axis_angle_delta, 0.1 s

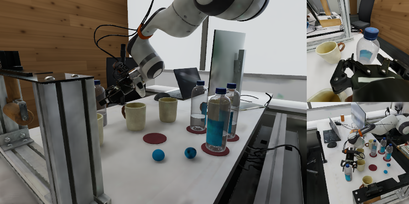R 812 -27 111, 40 80 -45, 89 -45 0, 88. Camera 169 416 303, 59 -77 -25, -79 -61 0

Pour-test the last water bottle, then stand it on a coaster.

position: 0.0 0.1 0.1; rotation: -0.45 -0.05 0.89 0.2; gripper: 8.8
